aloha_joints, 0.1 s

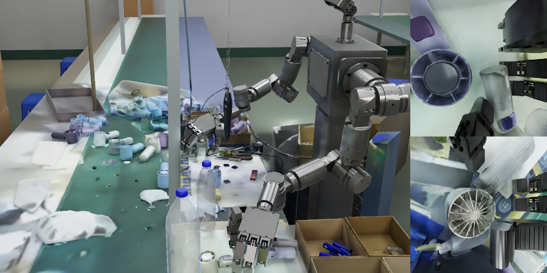R joints -85 56 -137 103 125 14 67, 501 -290 26, 5 -4 -100, -100 -7 -5, 58, tips -60 -58 142, -74 -124 140, -50 -142 139, -6 -90 64. L joints -86 -110 -117 92 -81 41 -98, 432 574 39, 30 -21 -93, -8 97 -25, 29, tips -57 87 123, -62 129 122, -31 133 119, -11 105 33. Camera 598 1772 865, -5 -94 -35, -100 6 0
[-1.504, -1.921, -2.044, 1.612, -1.410, 0.722, -1.703, 0.23, -0.057, 0.087, 0.123, -0.062, 0.129, 0.122, -0.031, 0.133, 0.119, -0.011, 0.105, 0.033, -1.484, 0.970, -2.391, 1.795, 2.181, 0.250, 1.176, 0.47, -0.060, -0.058, 0.142, -0.074, -0.124, 0.140, -0.050, -0.142, 0.139, -0.006, -0.090, 0.064]

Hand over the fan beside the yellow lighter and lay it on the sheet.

[-1.498, -1.909, -2.038, 1.599, -1.403, 0.724, -1.722, 0.00, -0.057, 0.088, 0.124, -0.062, 0.129, 0.122, -0.031, 0.133, 0.120, -0.011, 0.105, 0.032, -1.496, 0.979, -2.375, 1.793, 2.165, 0.237, 1.179, 0.48, -0.060, -0.059, 0.142, -0.074, -0.124, 0.140, -0.050, -0.142, 0.139, -0.006, -0.090, 0.064]
